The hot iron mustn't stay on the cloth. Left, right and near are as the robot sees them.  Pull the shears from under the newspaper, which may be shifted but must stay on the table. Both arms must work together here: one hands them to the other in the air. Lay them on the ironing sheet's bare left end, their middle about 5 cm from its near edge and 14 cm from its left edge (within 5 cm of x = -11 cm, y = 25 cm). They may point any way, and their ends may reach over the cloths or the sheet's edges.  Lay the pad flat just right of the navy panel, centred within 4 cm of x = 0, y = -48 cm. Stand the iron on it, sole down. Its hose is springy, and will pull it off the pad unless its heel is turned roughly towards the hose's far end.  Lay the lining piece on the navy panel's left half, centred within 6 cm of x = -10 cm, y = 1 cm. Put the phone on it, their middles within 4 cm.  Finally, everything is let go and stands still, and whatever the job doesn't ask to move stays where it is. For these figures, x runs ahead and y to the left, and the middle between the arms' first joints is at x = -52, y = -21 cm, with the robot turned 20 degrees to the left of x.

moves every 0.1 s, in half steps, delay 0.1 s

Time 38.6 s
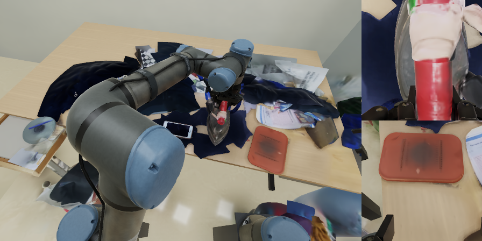C557 R667652321443579524540500592087 L557663370501600498401501517033

L635496444498452496490
L635498444500460496490
L635498444500464496490
L635500444499466494490
L635498444499466494490
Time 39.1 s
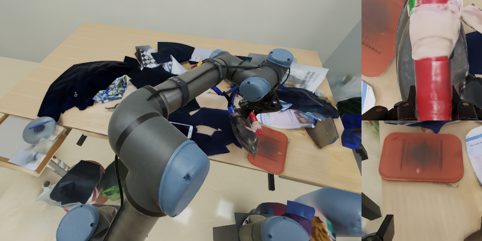C557 R667652321443579524540500592087 L586664357504600498401504484033

L626504446499468494490
L618508451500470496490
L589522464500480496490
L570532472499486494490
L539536484500494496490
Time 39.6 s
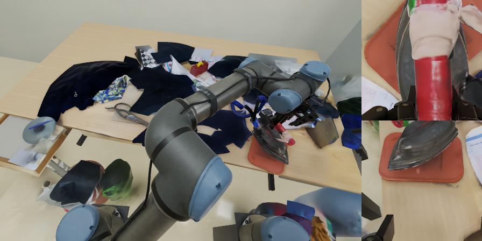C557 R667652321443579524540500592087 L610670347508600498407507464033

L529530489
L514522497
L508518499
L504512500
L502506498
